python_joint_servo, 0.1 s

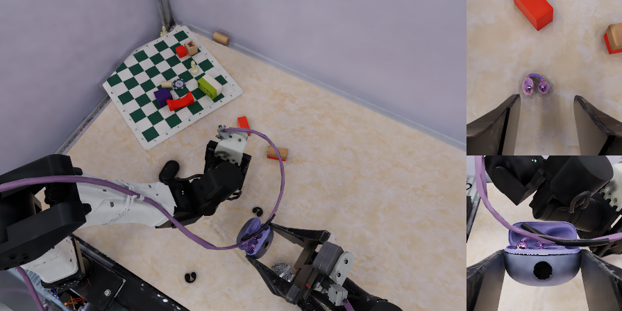R joints 28 83 23 71 -55 8, 230 -22 209, 10 99 11, 99 -10 -1, 65. L joints -36 103 44 25 -38 -22, 396 133 59, 89 11 -45, 12 -99 -1, 46. Camera 142 -5 753, 35 19 -92, 49 -87 1
right.servo_j([0.497, 1.446, 0.405, 1.238, -0.956, 0.144])
right.gripper.move(0.065)
left.servo_j([-0.637, 1.792, 0.771, 0.433, -0.671, -0.391])
left.gripper.move(0.046)

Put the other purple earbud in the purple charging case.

right.gripper.move(0.023)
left.servo_j([-0.637, 1.814, 0.751, 0.468, -0.744, -0.428])
